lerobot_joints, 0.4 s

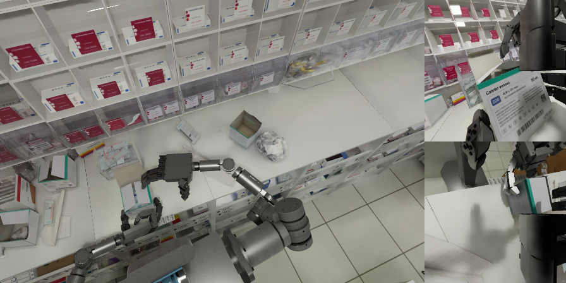R joints 134 -89 60 60 -87 42 -70, 421 -115 156, -11 8 -99, -94 -34 8, 162, tips -101 2 163, -211 -169 120, -192 -197 120, -51 -80 42, -35 -101 41. L joints -109 -71 -50 76 -101 -54 9, 436 85 80, 100 -4 4, -5 -93 36, 113, tips -104 19 158, -174 157 132, -142 170 142, -47 84 41, -29 104 40. Camera -79 -64 1305, 48 -24 -85, -45 -89 0
{"right_j1.pos": 134.3, "right_j2.pos": -88.5, "right_j3.pos": 60.3, "right_j4.pos": 59.9, "right_j5.pos": -87.0, "right_j6.pos": 41.5, "right_j7.pos": -69.7, "right_grip.pos": 100, "right_thumb_x.pos": -101.0, "right_thumb_y.pos": 2.5, "right_thumb_z.pos": 163.1, "right_index_x.pos": -210.5, "right_index_y.pos": -168.8, "right_index_z.pos": 120.2, "right_middle_x.pos": -192.1, "right_middle_y.pos": -197.0, "right_middle_z.pos": 119.9, "right_ring_x.pos": -51.3, "right_ring_y.pos": -80.0, "right_ring_z.pos": 42.4, "right_little_x.pos": -34.8, "right_little_y.pos": -101.2, "right_little_z.pos": 40.7, "left_j1.pos": -109.1, "left_j2.pos": -71.3, "left_j3.pos": -50.0, "left_j4.pos": 76.3, "left_j5.pos": -101.2, "left_j6.pos": -53.6, "left_j7.pos": 9.1, "left_grip.pos": 67, "left_thumb_x.pos": -103.6, "left_thumb_y.pos": 19.4, "left_thumb_z.pos": 158.1, "left_index_x.pos": -173.6, "left_index_y.pos": 156.7, "left_index_z.pos": 131.6, "left_middle_x.pos": -141.7, "left_middle_y.pos": 170.0, "left_middle_z.pos": 141.6, "left_ring_x.pos": -46.5, "left_ring_y.pos": 83.5, "left_ring_z.pos": 41.3, "left_little_x.pos": -28.7, "left_little_y.pos": 103.7, "left_little_z.pos": 40.5}

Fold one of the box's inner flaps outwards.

{"right_j1.pos": 132.2, "right_j2.pos": -90.5, "right_j3.pos": 59.1, "right_j4.pos": 60.7, "right_j5.pos": -88.4, "right_j6.pos": 39.5, "right_j7.pos": -70.1, "right_grip.pos": 100, "right_thumb_x.pos": -100.5, "right_thumb_y.pos": 2.0, "right_thumb_z.pos": 163.0, "right_index_x.pos": -210.4, "right_index_y.pos": -168.7, "right_index_z.pos": 120.3, "right_middle_x.pos": -191.9, "right_middle_y.pos": -196.8, "right_middle_z.pos": 120.2, "right_ring_x.pos": -51.5, "right_ring_y.pos": -80.2, "right_ring_z.pos": 41.8, "right_little_x.pos": -34.9, "right_little_y.pos": -101.3, "right_little_z.pos": 40.4, "left_j1.pos": -109.0, "left_j2.pos": -71.3, "left_j3.pos": -49.9, "left_j4.pos": 76.2, "left_j5.pos": -101.2, "left_j6.pos": -53.8, "left_j7.pos": 9.0, "left_grip.pos": 62, "left_thumb_x.pos": -103.1, "left_thumb_y.pos": 19.5, "left_thumb_z.pos": 158.1, "left_index_x.pos": -173.8, "left_index_y.pos": 157.1, "left_index_z.pos": 132.3, "left_middle_x.pos": -141.9, "left_middle_y.pos": 170.3, "left_middle_z.pos": 142.2, "left_ring_x.pos": -46.6, "left_ring_y.pos": 83.6, "left_ring_z.pos": 40.8, "left_little_x.pos": -28.7, "left_little_y.pos": 103.7, "left_little_z.pos": 40.3}
